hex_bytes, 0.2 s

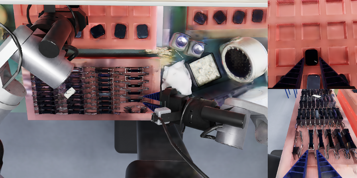R 39 670 -194, -81 59 1, 1 0 100, 22. L -186 647 98, 1 87 49, 100 0 -1, 39. Camera 788, 0 97 -22, 100 0 0

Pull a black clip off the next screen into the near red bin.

8037FF813800800800CB380F7F97C7800800800A14
